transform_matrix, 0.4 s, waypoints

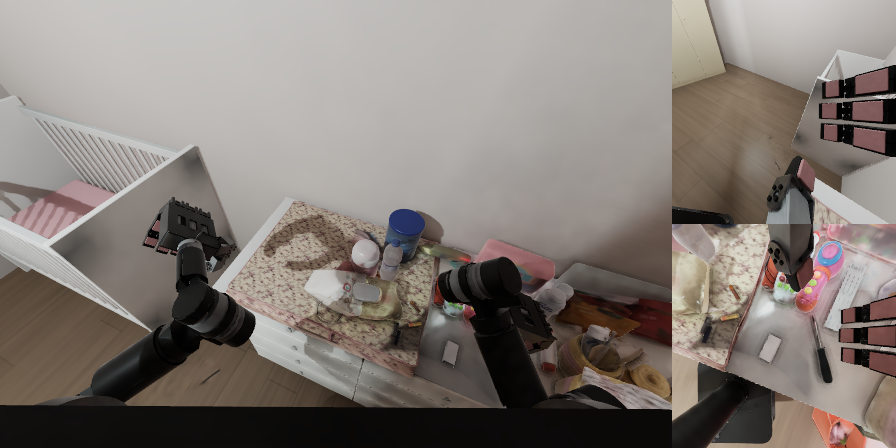R 458 -440 114, 76 -33 -55, -64 -38 -66, 89, tips -31 90 162, 6 182 204, 1 207 180, 3 227 151. L 525 384 278, 40 -9 -91, -39 -92 -8, 61, tips -24 -98 158, -22 -160 172, -29 -182 148, -27 -201 120. Base. Camera 111 -2 862, 68 -1 -73, 0 -100 1
right matrix: -0.006 -0.644 0.765 0.458 -0.863 -0.384 -0.330 -0.440 0.506 -0.661 -0.554 0.114; gripper: 0.089; thumb: -0.031 0.090 0.162; index: 0.006 0.182 0.204; middle: 0.001 0.207 0.180; ring: 0.003 0.227 0.151
left matrix: 0.830 -0.390 0.399 0.525 -0.389 -0.917 -0.087 0.384 0.399 -0.083 -0.913 0.278; gripper: 0.061; thumb: -0.024 -0.098 0.158; index: -0.022 -0.160 0.172; middle: -0.029 -0.182 0.148; ring: -0.027 -0.201 0.120
base: 0.000 0.000 0.000

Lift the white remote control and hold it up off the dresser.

right matrix: -0.006 -0.645 0.764 0.469 -0.859 -0.388 -0.334 -0.437 0.512 -0.659 -0.552 0.113; gripper: 0.103; thumb: -0.034 0.088 0.163; index: 0.031 0.196 0.216; middle: 0.026 0.223 0.192; ring: 0.028 0.243 0.161
left matrix: 0.830 -0.391 0.398 0.524 -0.390 -0.917 -0.087 0.385 0.399 -0.083 -0.913 0.278; thumb: -0.025 -0.098 0.158
